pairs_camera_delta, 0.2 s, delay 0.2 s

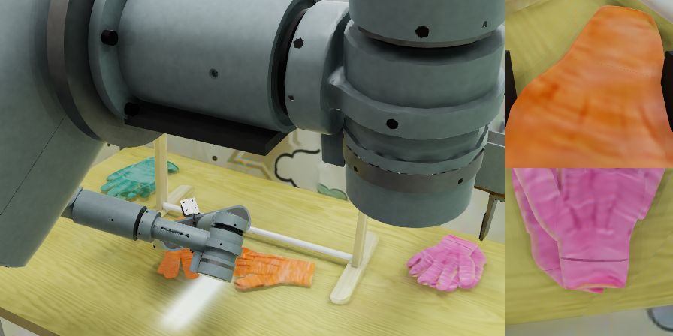R 362 94 1026, 1 87 49, -78 -30 55, 88. L -135 126 1134, -34 15 93, 91 -20 36, 68. Camera 671, 0 -88 -48

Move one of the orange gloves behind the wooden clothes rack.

R: position x=-2 y=+0 z=+2 rotation rx=-0.2 ry=+0.4 rz=+0.0 | L: position x=-5 y=-2 z=-12 grip=-6
